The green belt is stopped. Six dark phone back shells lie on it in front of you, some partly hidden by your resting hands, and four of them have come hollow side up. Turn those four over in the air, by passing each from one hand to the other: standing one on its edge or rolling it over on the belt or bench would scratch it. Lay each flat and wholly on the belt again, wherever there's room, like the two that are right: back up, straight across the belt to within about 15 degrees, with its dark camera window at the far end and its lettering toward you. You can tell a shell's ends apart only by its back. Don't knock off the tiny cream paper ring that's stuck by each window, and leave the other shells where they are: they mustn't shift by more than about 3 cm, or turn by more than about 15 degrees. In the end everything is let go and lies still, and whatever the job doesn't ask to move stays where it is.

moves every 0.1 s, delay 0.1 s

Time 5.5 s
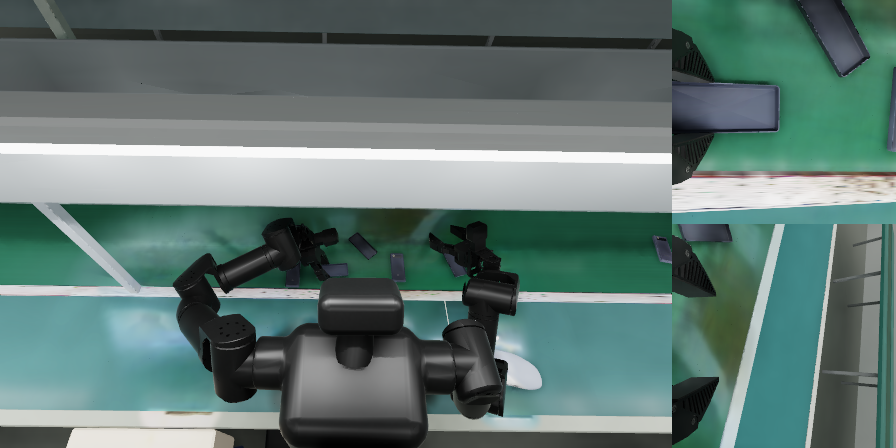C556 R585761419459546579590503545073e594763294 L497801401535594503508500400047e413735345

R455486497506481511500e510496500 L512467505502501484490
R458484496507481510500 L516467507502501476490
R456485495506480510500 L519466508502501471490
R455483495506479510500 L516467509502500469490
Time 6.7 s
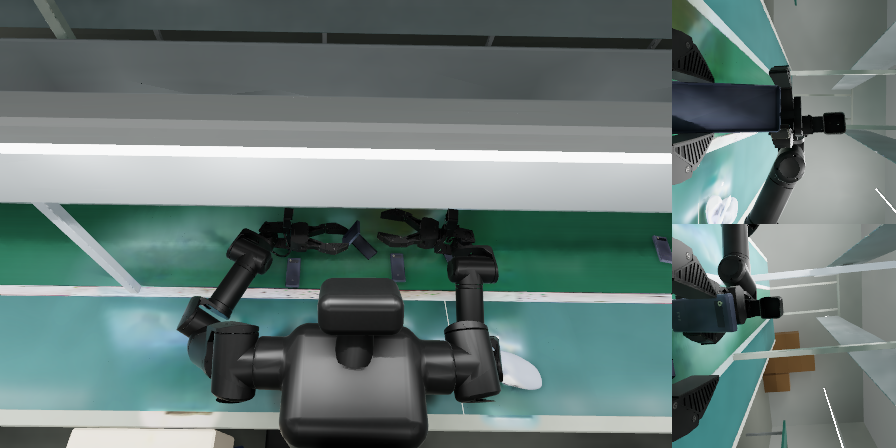C556 R531740409401496512512503599073e594760314 L515752407600495499499500400047e420753330

R477486495504487508500e499492523 L498473506501500479490
R488490498502493505500e505493513 L497485504501500489490
R497498502 L498497503500499497490
R501497502 L498499501
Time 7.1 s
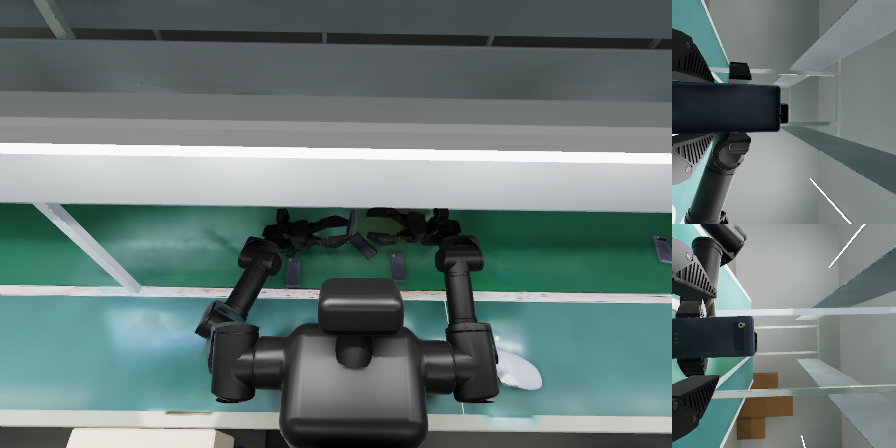C556 R525737408401489500500500600073e593758320 L515745408597477499499500400047e428757330

R502497502
R502498502
R502498502
R501499501
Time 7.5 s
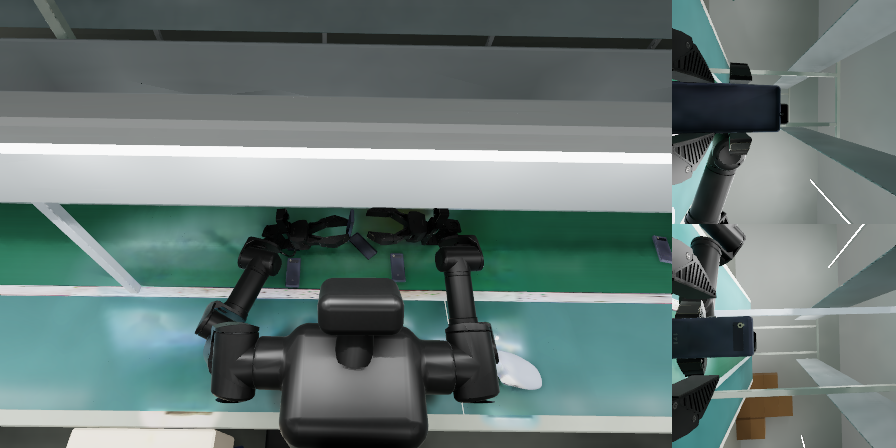C556 R525737408401489500500500600073e593758321 L515745408597477500500500400047e428757330

hold
hold
hold
R492498500500500507500
R485496499499500513500
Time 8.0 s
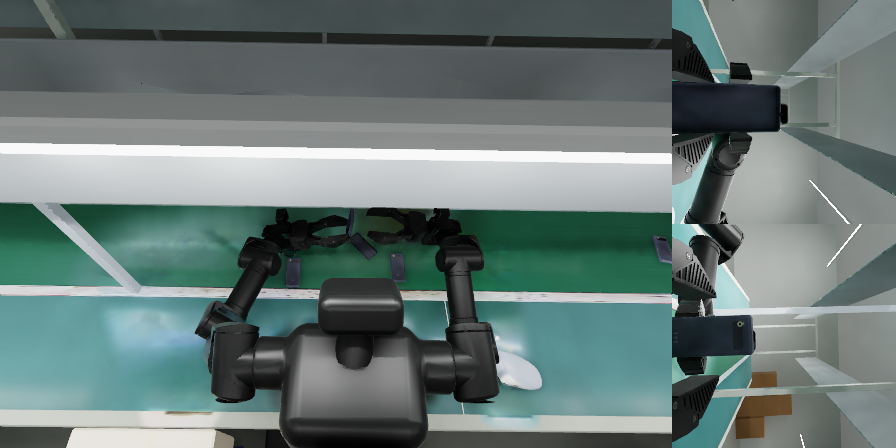C556 R524735409401485501501499600073e592759320 L515745408597477500500500400047e428757330

R478497498498500513500e486506496
R476497498499500511500e491503498
R479500497499499506500
R483501498
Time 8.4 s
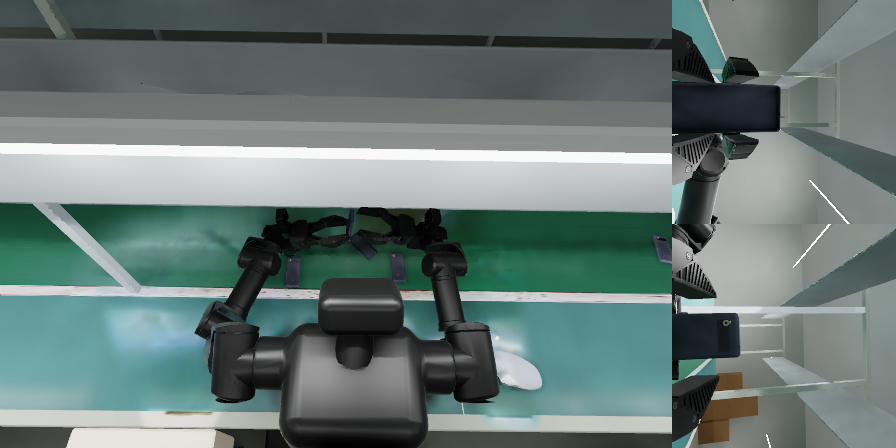C556 R516735408404470501500501600073e587760320 L515745408597477500500500400047e428757330

R492499499500500501460
R497499500500500500460e512496502
R499499500500500500466e516495503
R500502499500500499484
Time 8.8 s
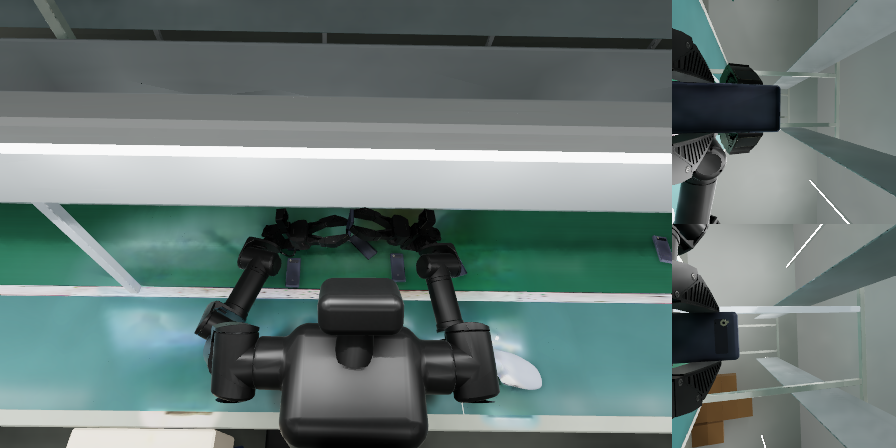C556 R514734408405469501501501600047e588760320 L515745408597477500500500400047e428757330

R500502500500500499484
R500502500500500499484
L500500501500500500526
Re511496503 L500500501500500500526
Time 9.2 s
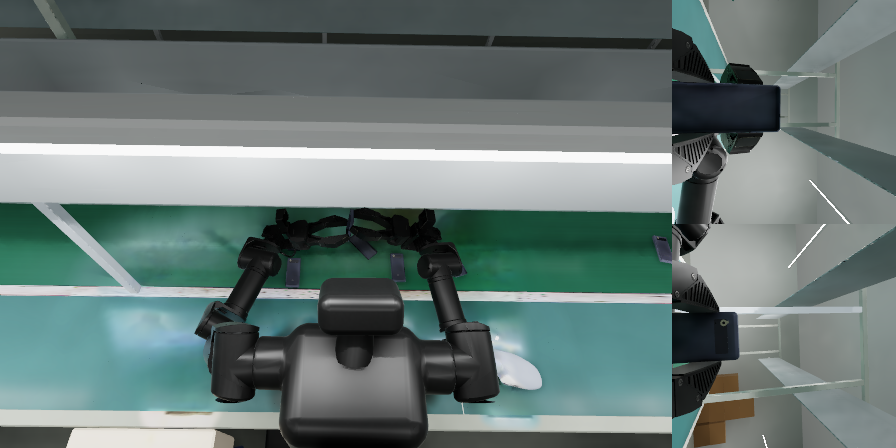C556 R514734408405470501501501600047e590759320 L515745408597477500500500400050e428757330

Re512495503 L500500500500500500522
L500500500500500500509
R507504506498503498490 L490504501499500501500
R515510512495506495490 L479507501498499502500
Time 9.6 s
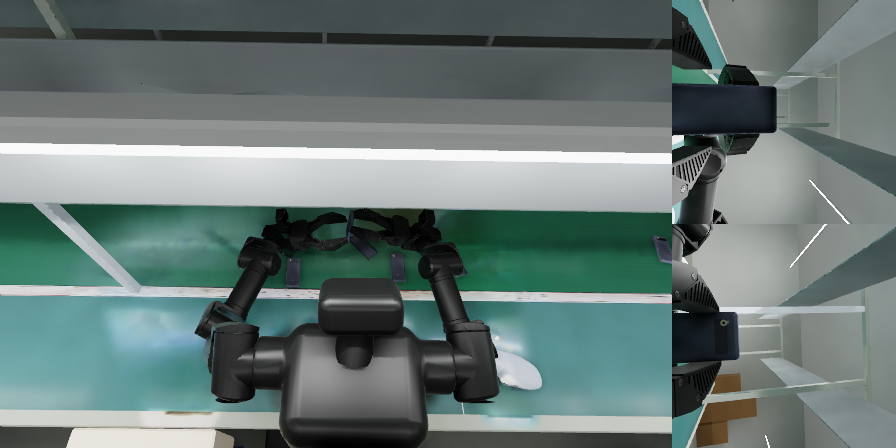C556 R514735409404471502502503600047e594758320 L514745408597477500500500400072e426756330

R523521521489511488490 L475514508493495506500
R525529528484514483490 L478519512489492510500
R527533529483516480490 L484520516486489513500
R527534528483517480490 L488522519483487516500
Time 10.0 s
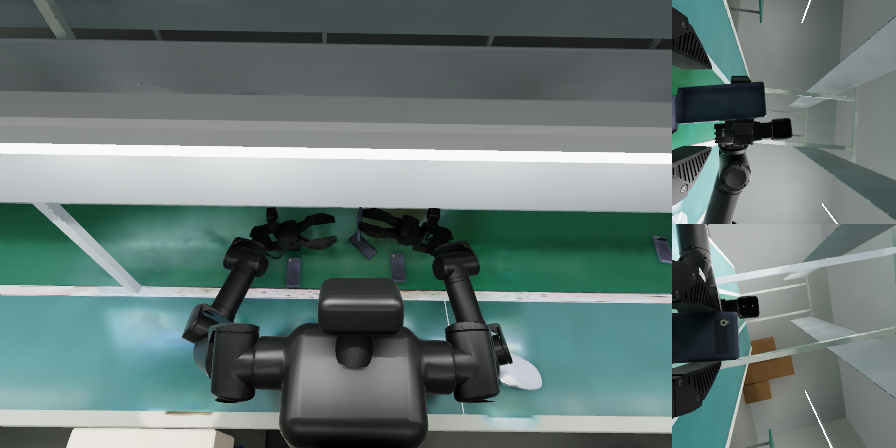C556 R524747420404496526524522594047e602755317 L504753415599492515513486402072e418754327

R529534526483516480490 L489522517482487517500
R530534525483516480490 L488522516482487517500
R532531525483516480490 L487522514482487517500
R533530523483516481490 L486521514483488517500
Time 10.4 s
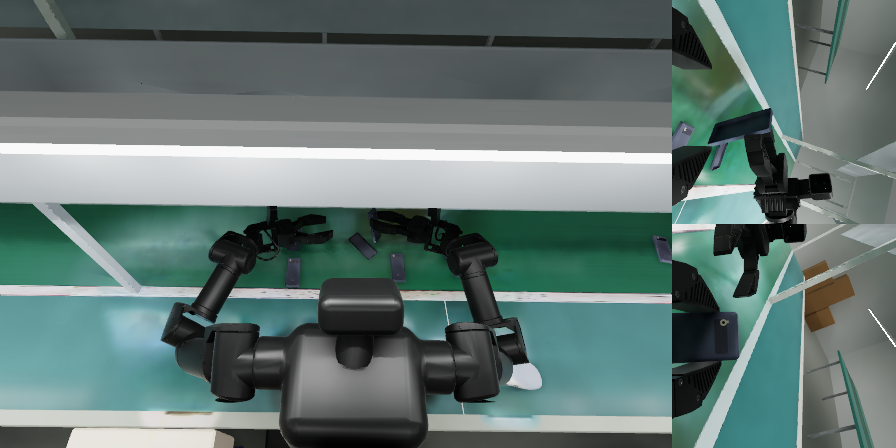C556 R538764431417533545555536576047e609751320 L499764423591524533540467414072e409748325

R535529522484516481490 L484520513483488517500
R535529521484516481490 L483520513482487517500
R535528519483516481490 L481518511483487517500
R535526517483516481490 L482516511483487516500
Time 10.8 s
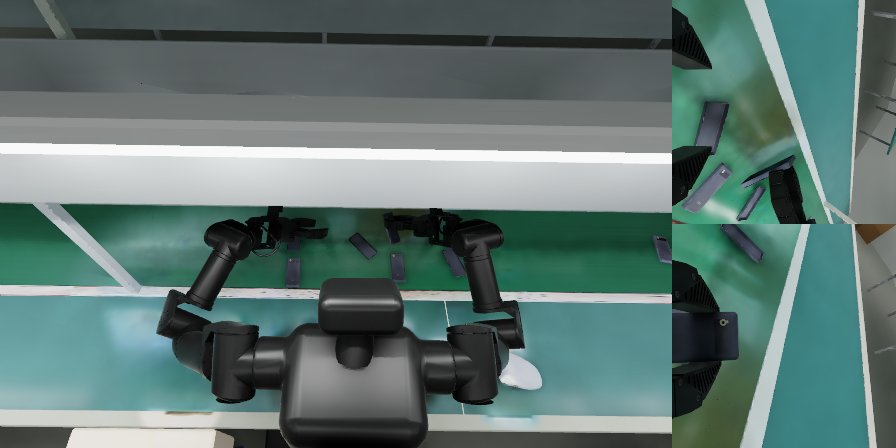C556 R555779438444567549581533548047e606746331 L491775429573557539565461435072e411745332

R536523516483516481490 L481516510483486516500
R537523515483516481490 L480515509483486516500
R539522513483516481490 L479514507482486515500e528488536
R546524511482518479490 L479513506482486515500e517475535
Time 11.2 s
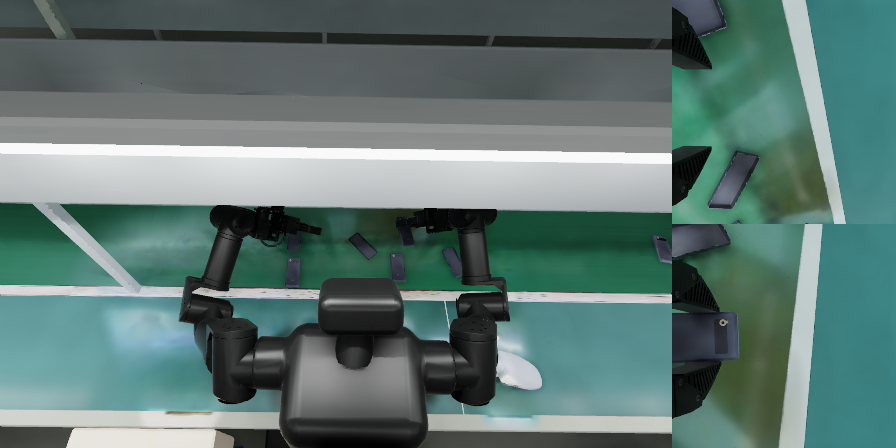C556 R571791442476590537597518519047e598737347 L484782432548581534585467459072e421742344

R539520509485515483490 L473517504480485518500
R525518505488511487490 L473519500478485519500e518468535
R518518504493507492490 L472518498476484521500e517464534
R509517503497503497490e502486506 L469517498476483522500e520461533
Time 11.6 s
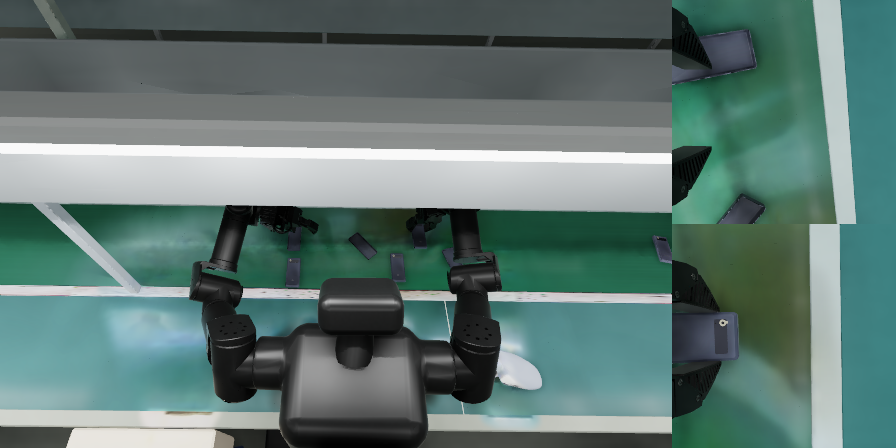C556 R581800444498598522600502501047e592725358 L474788433522596518597481484072e428733355

R509515501500501497490e507494501 L474513498481486518500
R515514500500501496490 L480509498487490514500
R511508500 L491504499493495507500
R509502501 Le502492504
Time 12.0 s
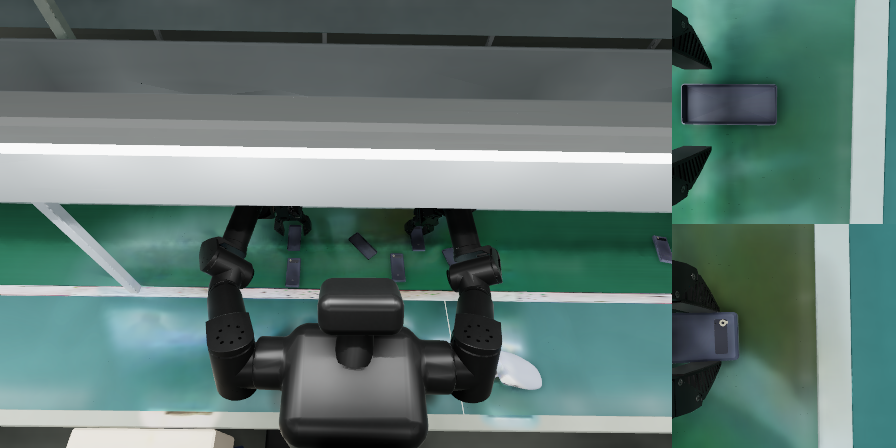C556 R582805444499598521600501501047e592723359 L466792433500600501600500501072e435723363

R509501501 Le497496501
R508501501 L497501500
R508500501
R508500501
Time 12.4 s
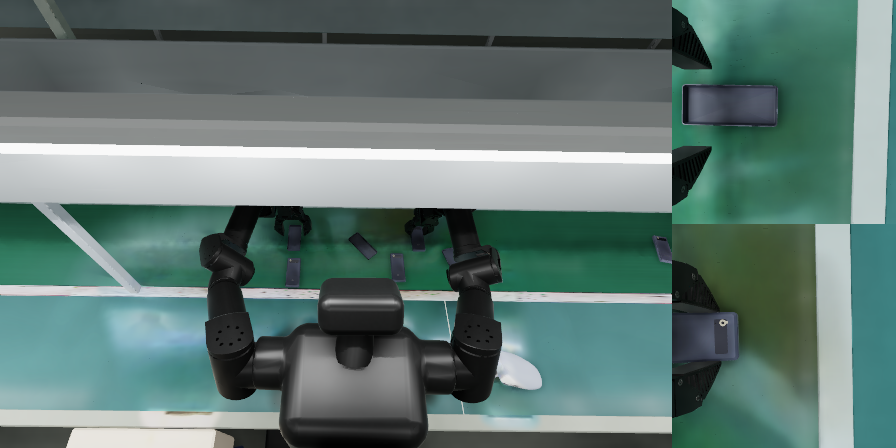C556 R582805444499598521600501501047e592723360 L466792433500600500600500501072e435722364

R507500501
R505500500
R504500500
R502500500
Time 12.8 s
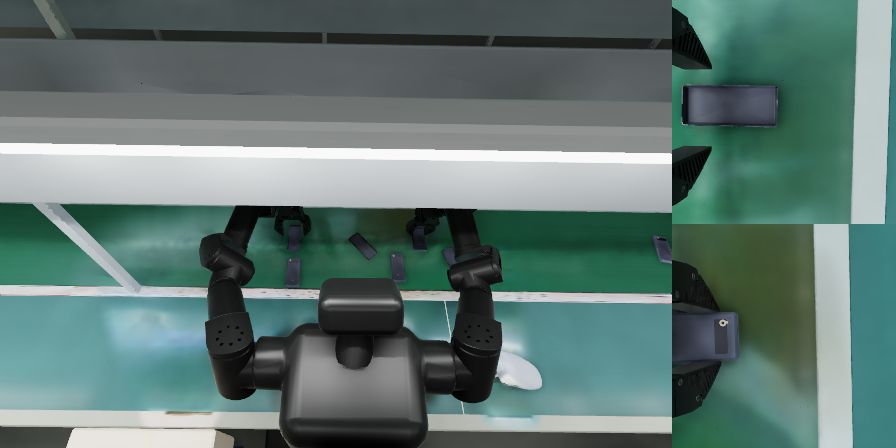C556 R584805444500598521600500500047e592722359 L466792433500600500600500501072e435722364

hold
hold
R500500500500500500526 L500508497
R500500500500500500526 L499517495
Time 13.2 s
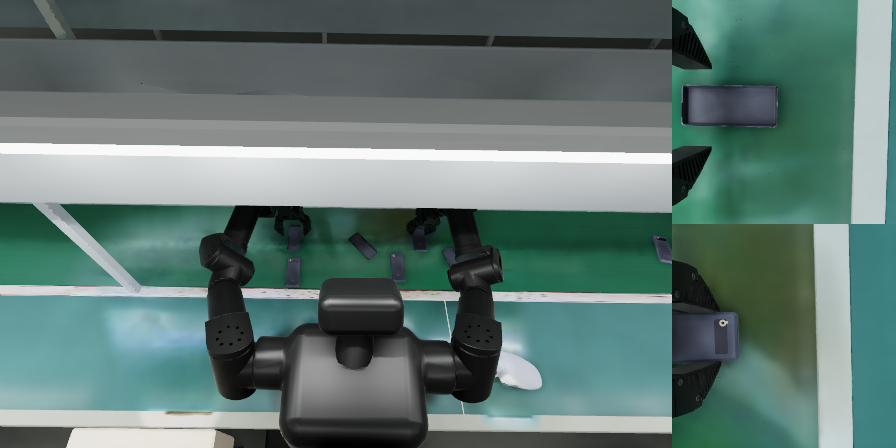C556 R584805444501598521600499500050e592722359 L466792433500600501600500501072e435722363

R500500500500500500521 L499526493500501499500
R500499500500500500509 L499528494e493503497
R499493500 L499523496e495499499
R499487500 L496518498
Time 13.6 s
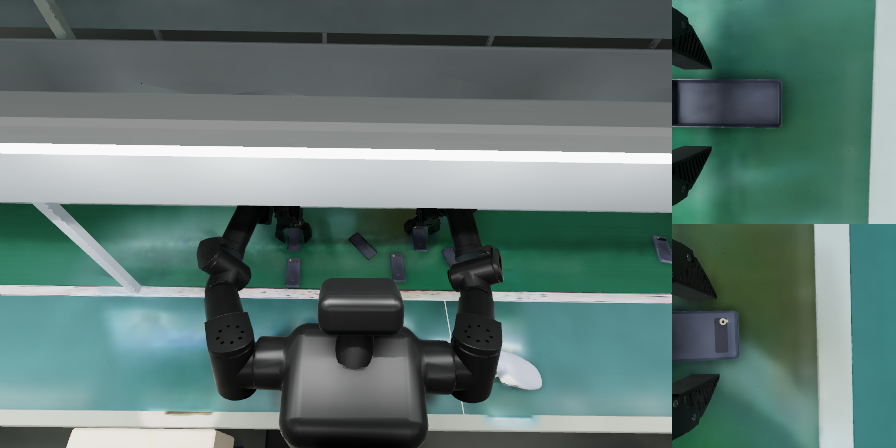C556 R584804444501598521600499500071e593722359 L466803431501600501600499500072e433724362

R495480501502498503500e513496497 L500509500500500501460
R492476501504497504500e519498495 L501503500499500500460
R493477499506493504500 L502500499499500500467
R484479496508490508500 L501499500500500500484
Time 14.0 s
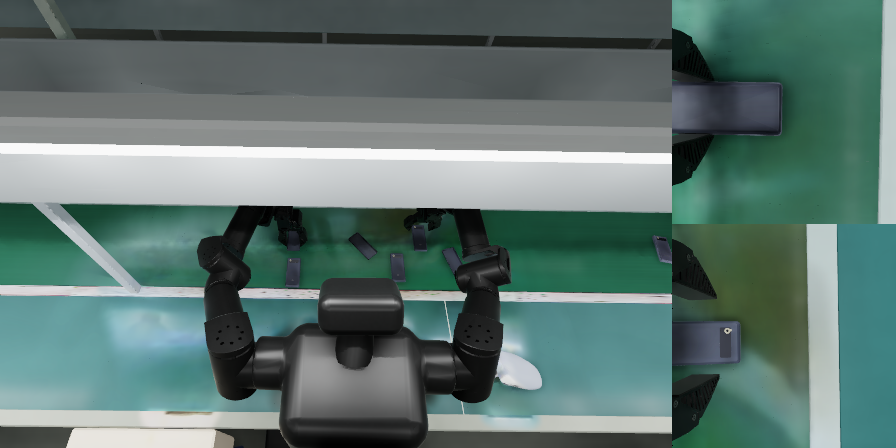C556 R581795444494596526600504505071e599723356 L465805431500600500600500500047e433724362

R478480493510487510500 L502500500500500500484
R475480492511485512500 L501500500500499500484
R474479491512485512500e539500474 L501491500501500499490e490495499
R476479490512485511500e539496474 L504481500e486492498
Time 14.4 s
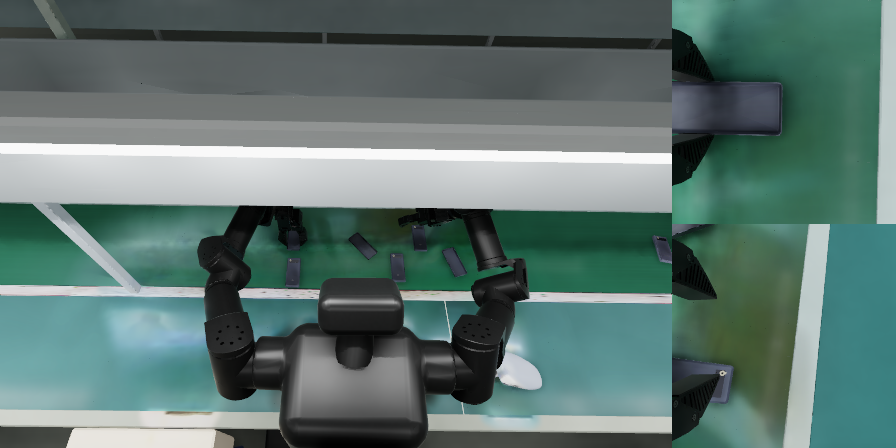C556 R569785443471588538594520527071e611726347 L467804430502600500600498500047e431724361

R478481486511484510500 L506475502507507496490
R476480486512484511500 L517474503512512491490
R475479485512485512500 L524476501516516486490
R475479483511485511500 L533477500519519482490
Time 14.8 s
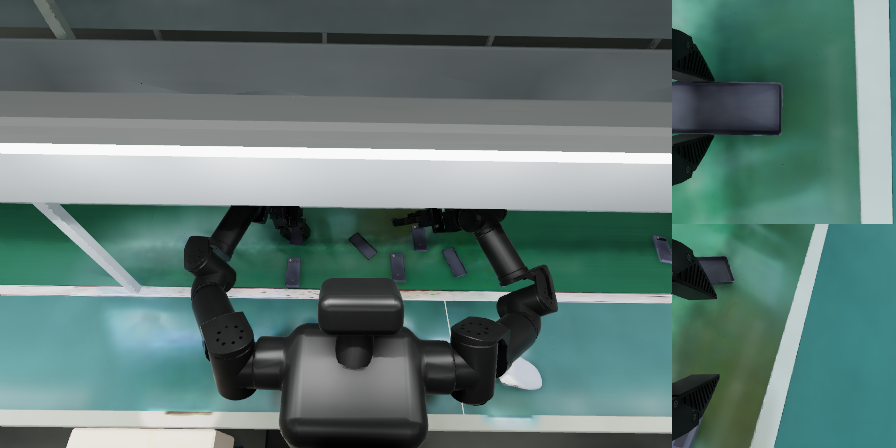C556 R558775438447573544581527552071e623724337 L473794431516598514598486484047e421724357

R475478482511485511500 L534475497520520481490
R476476483512485512500 L535472495520520481490
R477476481511485512500 L535470493521519481490e470505471
R478476480511485512500 L534470491521519482490e473503472
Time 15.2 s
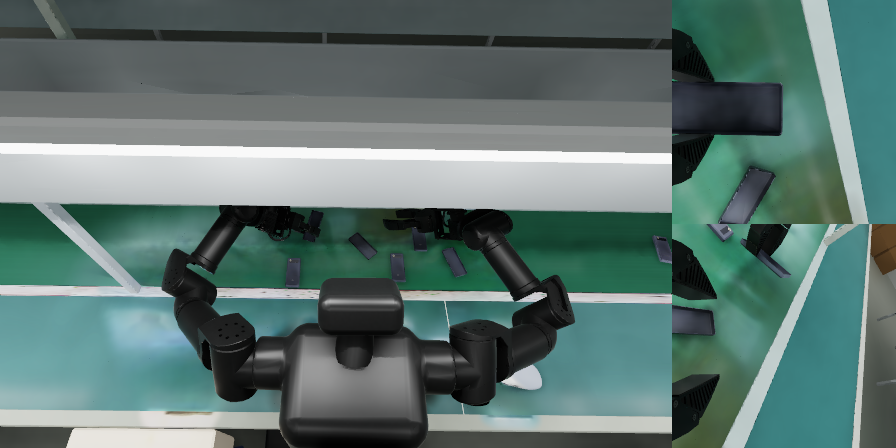C556 R547764432426554541562529573071e629724328 L487782431551580531581468451047e409728347

R478475480512485512500 L532472486520520483490
R479476479511485512500 L534472484519520482490
R479475478511485512500e497513491 L530471482519520482490
R480474479511486513500e494516494 L529471480519519482490
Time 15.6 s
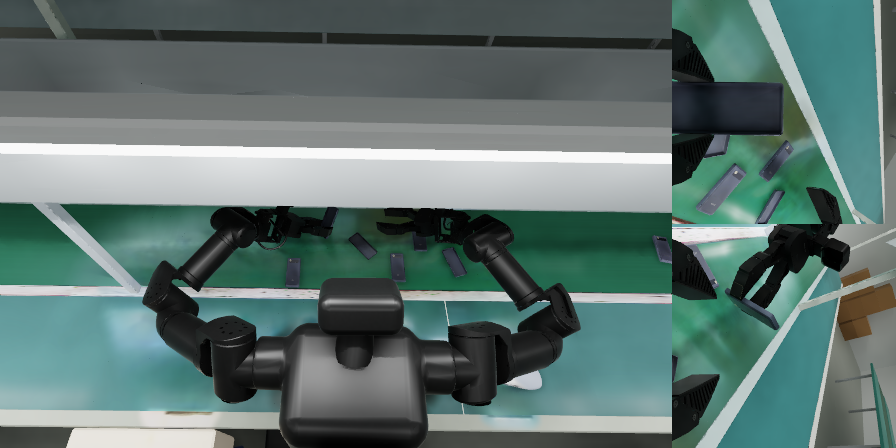C556 R537753423410533530538522590071e630726324 L501768425580552531552468421047e402730338

R480474478511486514500 L527471480519518482490
R481475478511485513500 L526471478519519482490
R483475479511486512500 L523471478519519482490
R484476479511487512500 L522471478518518482490
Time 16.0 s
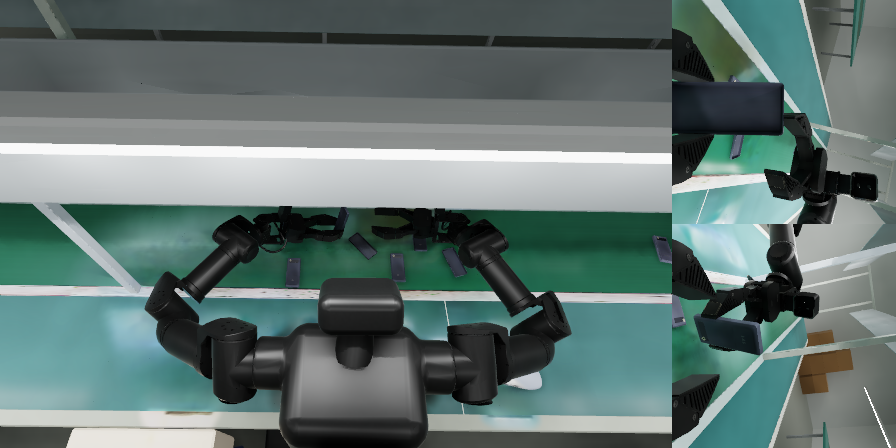C556 R529741414402512513514510598071e626732324 L511754415597520515518484403047e404736335

R486481482509489510500 L517476482515515484490
R488485485507491508500 L513480485513512487490e525519507
R494491492503495505500 L506490494507506493490
R498497499 L501496501501500497490
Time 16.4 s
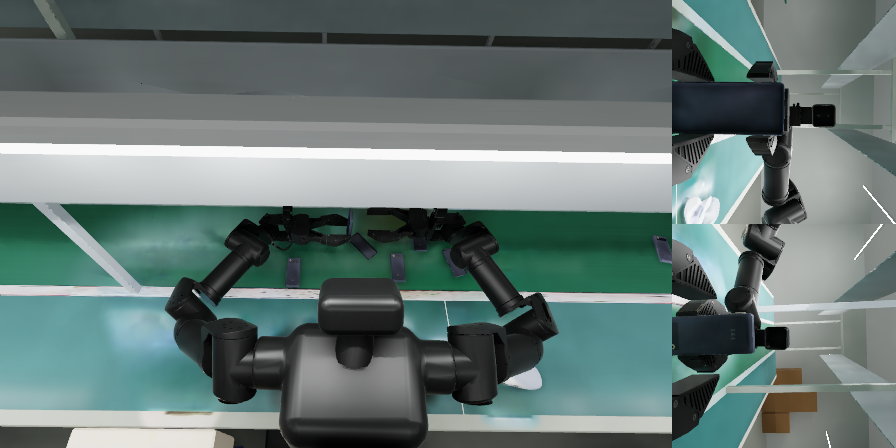C556 R525735408400500501501501600071e623736325 L517746408600500498498500400047e411742336

L499499503
R498498500
R498498499 L500498501
R498499499 L500498501
hold
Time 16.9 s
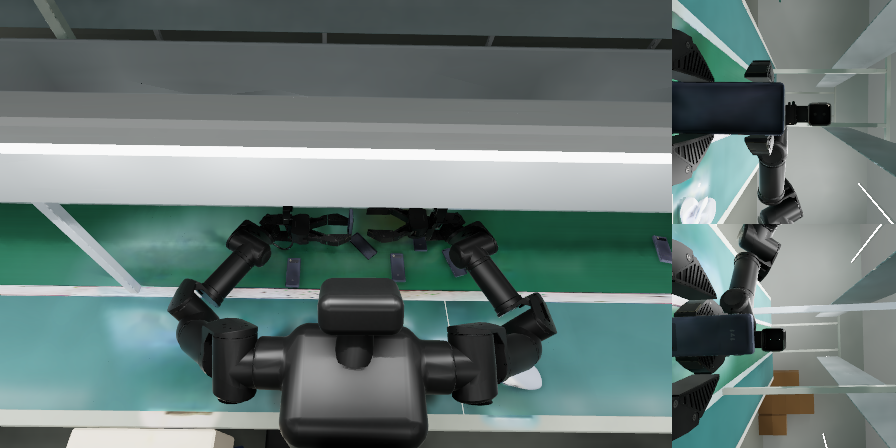C556 R525735408400500501501501600071e622736325 L516746408600500499499500400047e412743336

hold
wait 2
R493500500500500493500
R486499499501500487500
R482495499502499487500
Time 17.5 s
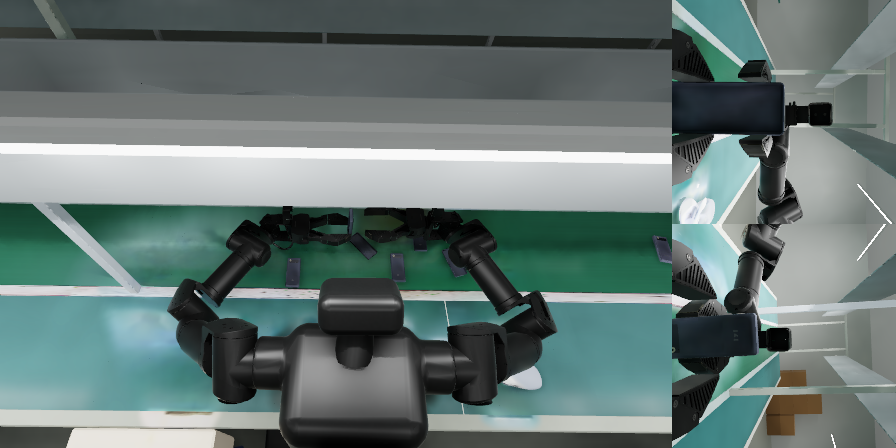C556 R521736408400509501501502600071e622734327 L516746408600499499499500400047e412743336

R479496499501499489500
R482498499501500493500
R485497499
R492500499500500500460
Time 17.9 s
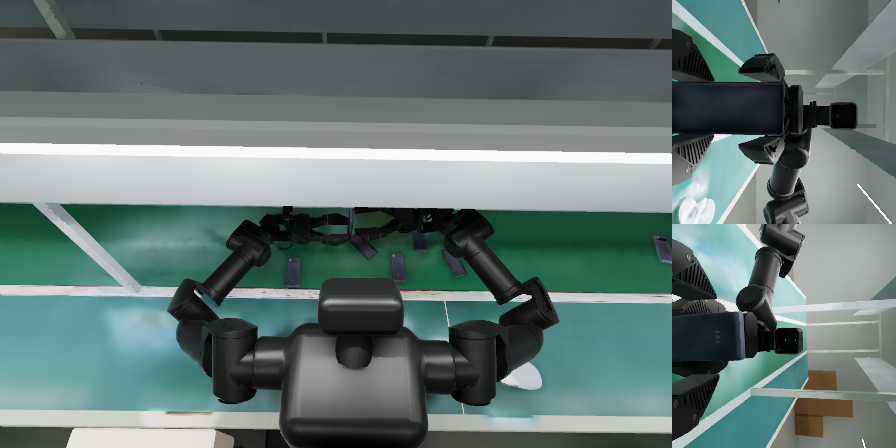C556 R514735408402519501501501600071e622731331 L516746408600499499499500400047e412743336

R497500500500500500460
R501500501500500500467
R501500500500500500484
R501500500500500500484
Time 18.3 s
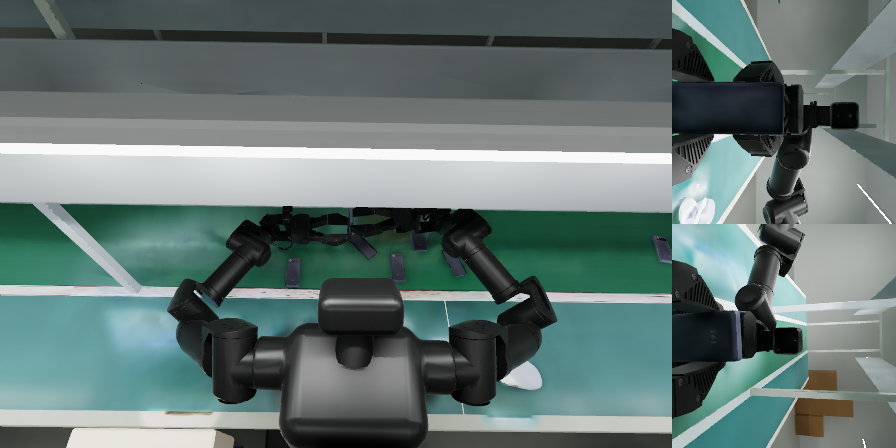C556 R513735408402519501501501600047e622731332 L516746408600499499499500400047e412743336

R501500500500500500484
L500500500500500500526
L500500500500500500526
L500500500500500500521
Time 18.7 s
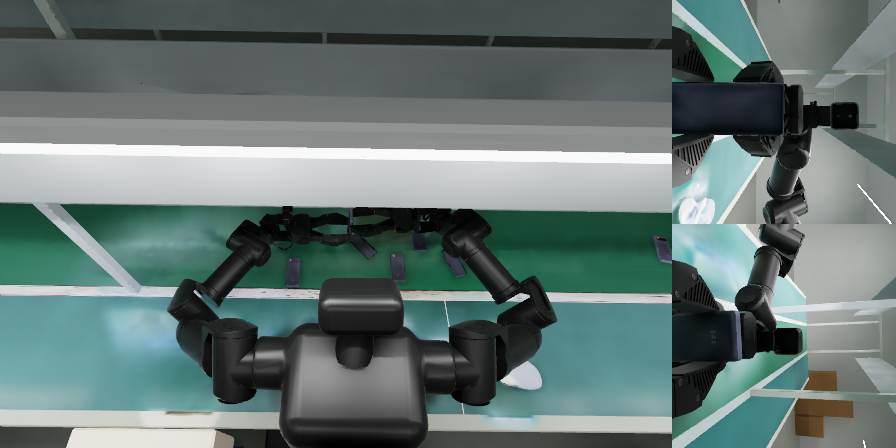C556 R513735408402519500500501600047e622731332 L516746408600499499499500400063e412743336

L499500500500500500509
R503507497504497496490 L485499500
R505514494508493493490 L471497499500500501500
R499527490513488488490 L457490500500500503500
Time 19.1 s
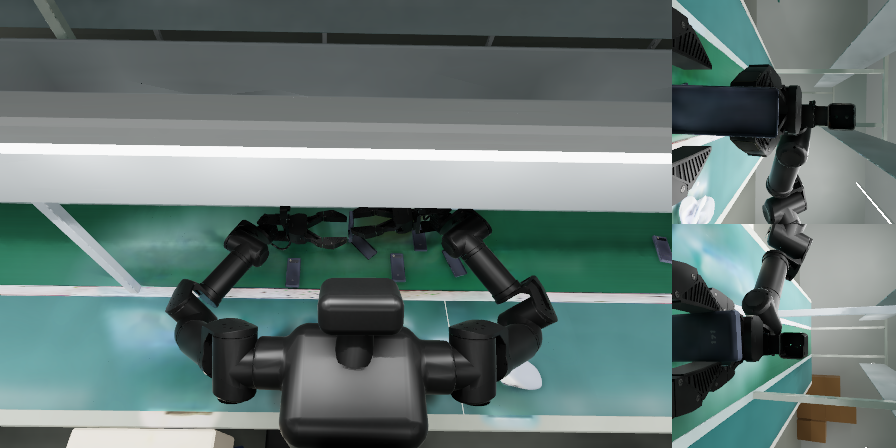C556 R514737406403524496495495600047e621731333 L511745409600500500500500400072e408741335

R492537486518483483490 L451482499500500505500
R487539484520481482490 L448475500501500506500
R487539486520481482490e479502519 L449470498501500506500
R489540488520480481490e477502519 L458474499501500506500
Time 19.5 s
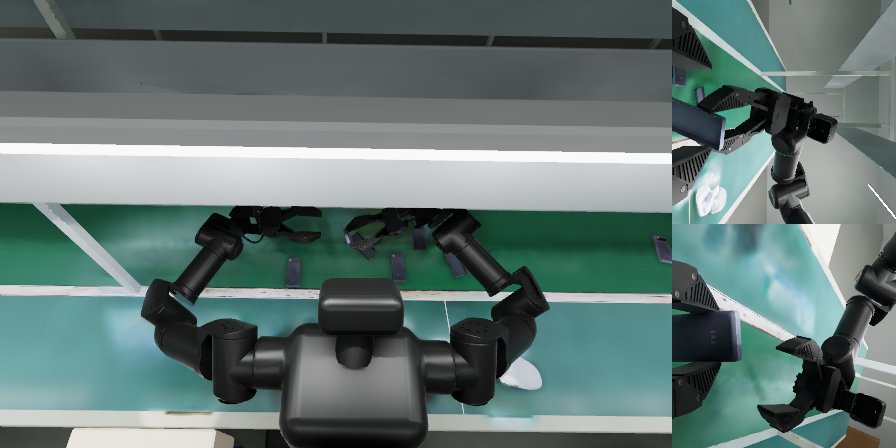C556 R512755401417553483465474590047e616730339 L490736409600507499499499400072e399732331

R489538489520480481490 L465479499501500505500e487485494
R491537492520480481490 L482488499e495495497
R492537493520480481490 L495496500
R492536496521480481490 L501502499
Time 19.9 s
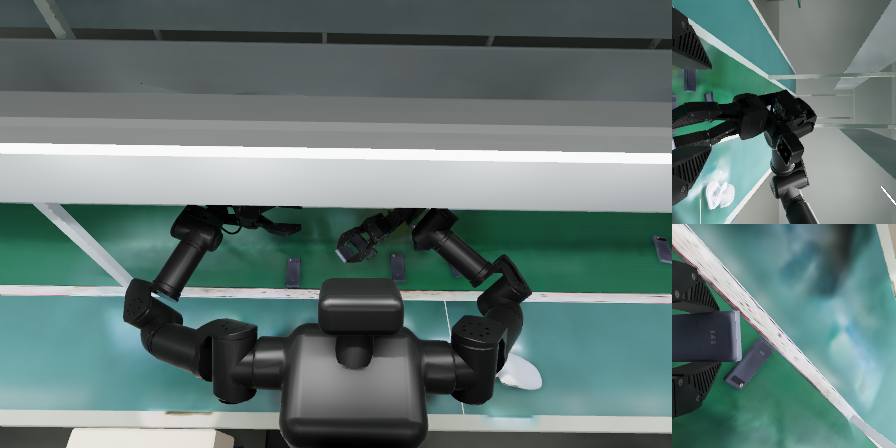C556 R509771397442580482433467567047e608729347 L481730409599511500500500400072e394727329

R493534497521479481490 L501502499
R493532499520479481490
R493531500520480481490
R492529502520480481490
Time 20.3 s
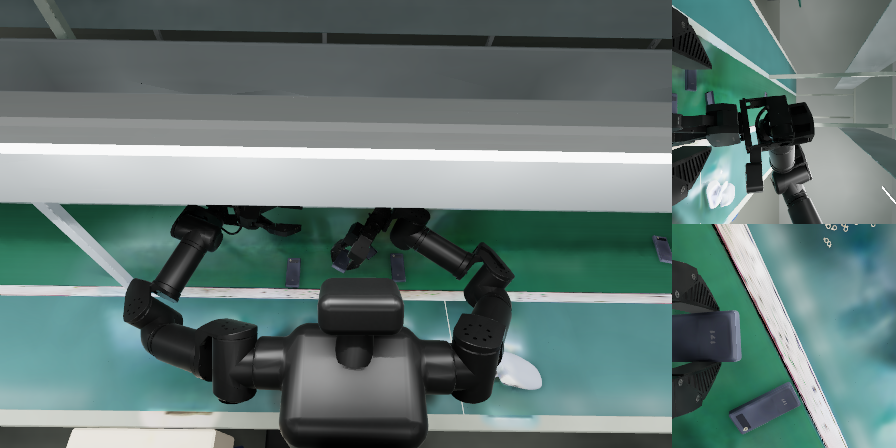C556 R508786398473596496409476534047e599727354 L481730409599511500500500400072e394727329

R492527502520479481490
R492525503518482483490
R493524503516484485490
R496523501510490490490e484494507
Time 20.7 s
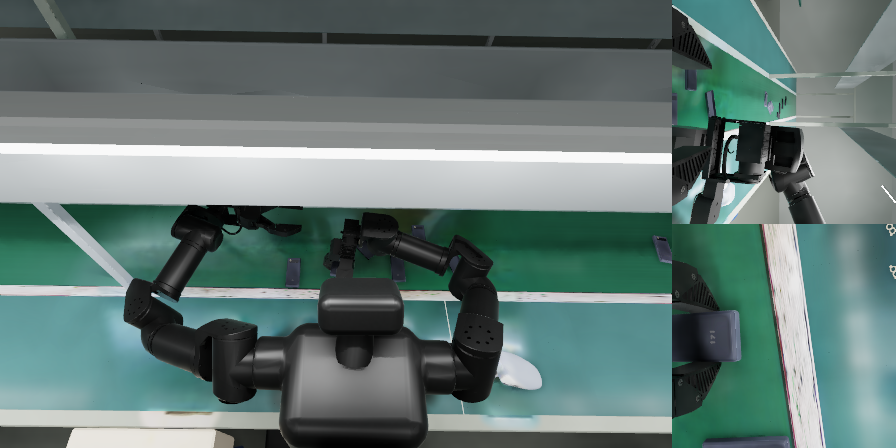C556 R505796400497598518400496505047e589726358 L481730409599512500499500400072e394727329

R497522499504495495490e491496504
R500518502502498498490
R499515500
R500509499500500500526
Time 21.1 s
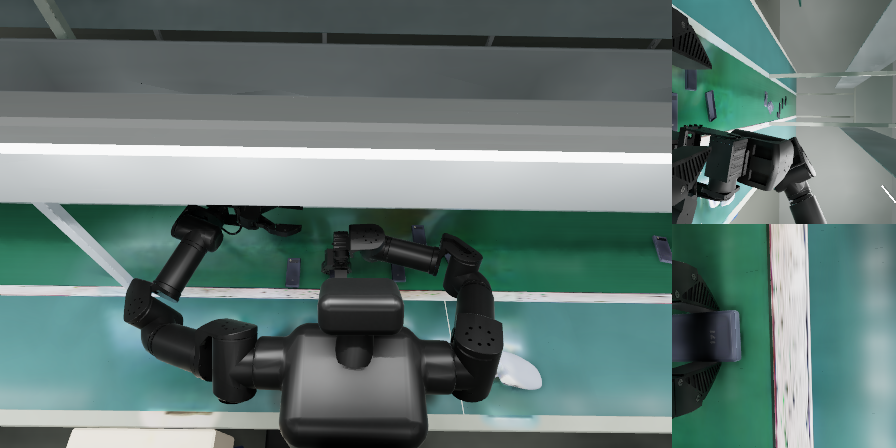C556 R505804400500598521400500501047e586726360 L481731409599512499499500400072e394727329

R499503499500500500526
R499500500500500500521
R499500500500500500509
R499490501
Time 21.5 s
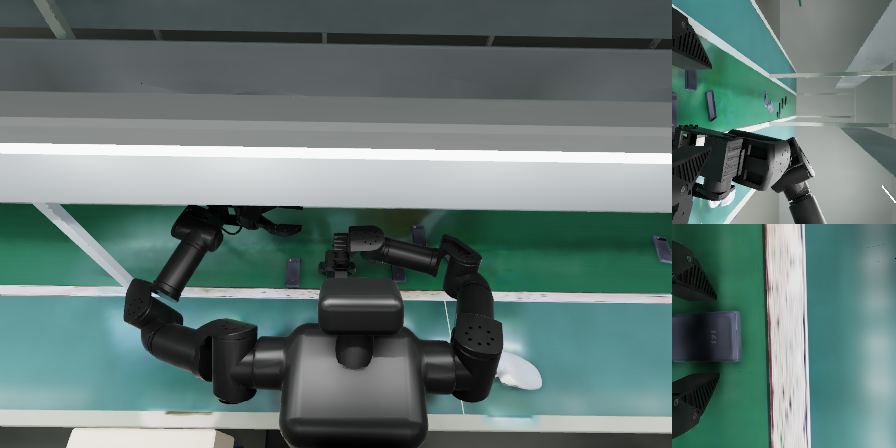C556 R505805400500598521400500501071e586725360 L481731409599512499499500400072e394727329

R500480501e504487506
R514476505501499501500e517483505
R530478509503498500500
R548487513503497500500
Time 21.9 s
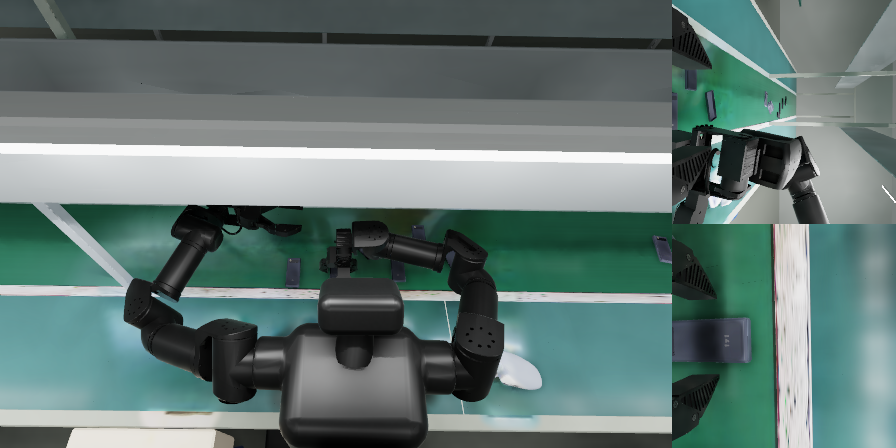C556 R510797400500598521400500499072e593721359 L481731409599512499499500400072e394727329

R557492514502495500500
R565495516502496500500
R564495516503496500500
R565495516503496500500
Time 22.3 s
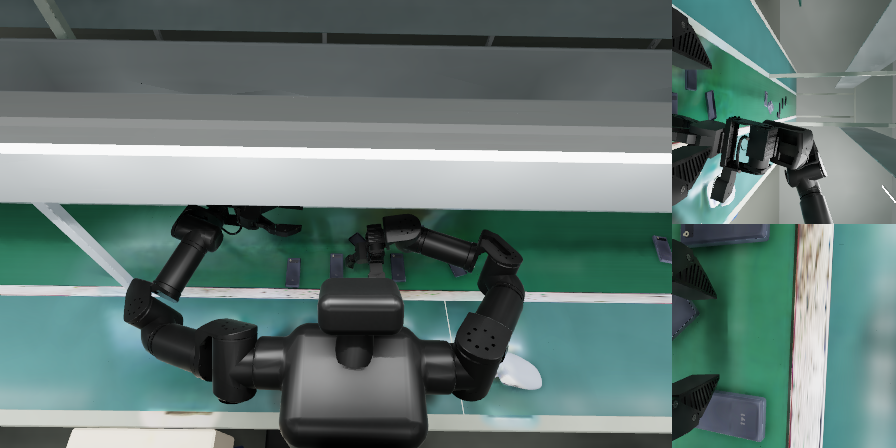C556 R534795404497597524400499491072e610715353 L481731409599512499499500400072e394727329

R565495515503496500500
R565494516503497500500
R565495516503497500500
R565495516503496500500
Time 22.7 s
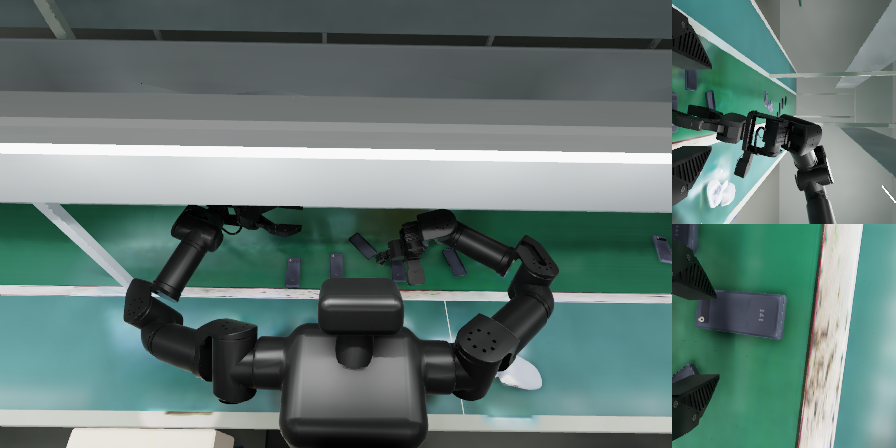C556 R560794409494596527401499483072e623708344 L481731409599512499499500400072e394727329

R566494515503496499500
R566494516503497499500e519493480
R565494515503497500500e516495481
R564495513502497501500
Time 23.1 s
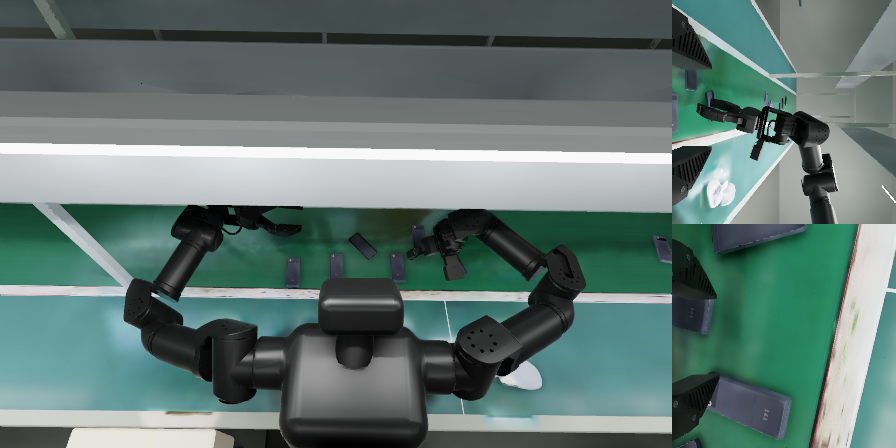C556 R586792413492595531403500476072e631704336 L481731409599512499499500400072e394727329

R564495513502497500500
R555495512502497500500
R545495510502498500500
R525497505
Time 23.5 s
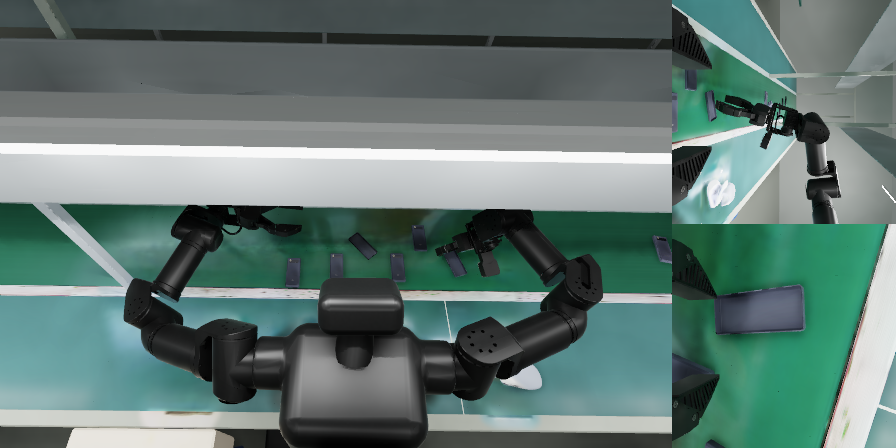C556 R608791417489594532404499470072e635701331 L481731409599512499499500400072e394727329

R509499501
hold
hold
R500508501
R500517501
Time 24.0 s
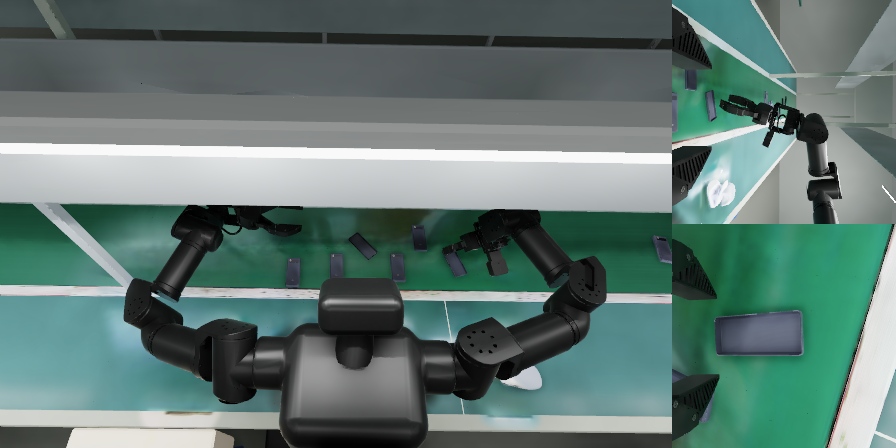C556 R611791418490594533404500471072e635701331 L481731409599512499499500400072e394727329

R500526500
R499530499500499500500
R499526498
R500521497
